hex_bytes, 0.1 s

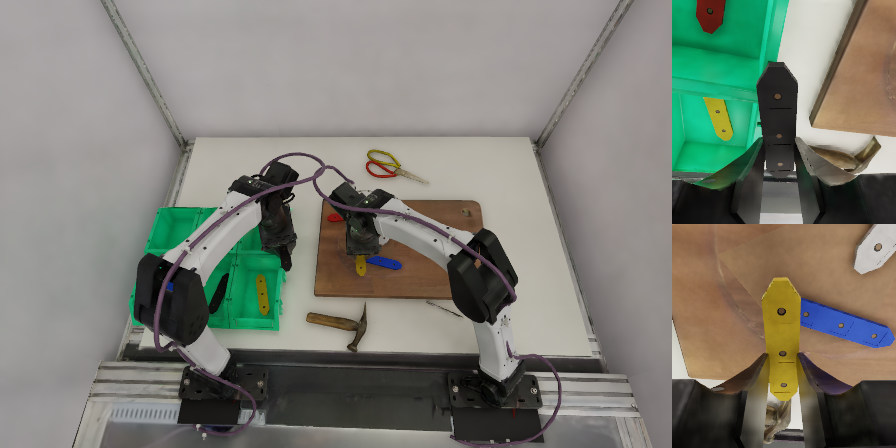R 33 894 456, -5 95 29, 100 4 4, 25. L -153 843 447, 1 97 22, 98 -5 20, 24. Camera 975, -3 85 52, 100 3 0

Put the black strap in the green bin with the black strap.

7CF76082A7F17DF81DFFF7E67587EC80C7F582AFF4
